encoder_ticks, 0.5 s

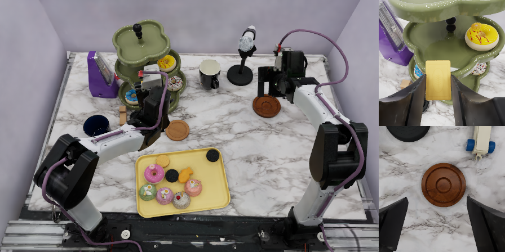R joints 3 103 80 -21 1 0, 477 -275 133, 71 4 -70, 6 -100 0, 86. L joints -35 94 54 29 -53 -9, 433 158 195, 95 30 -13, 30 -95 -1, 35. Camera -165 16 955, 51 0 -86, 1 -100 0
2088,3224,2957,1809,2057,2043,86,1645,3122,2667,2374,1449,1942,35

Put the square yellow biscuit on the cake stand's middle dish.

2088,3224,2957,1809,2057,2043,86,1651,3120,2680,2380,1439,1955,0
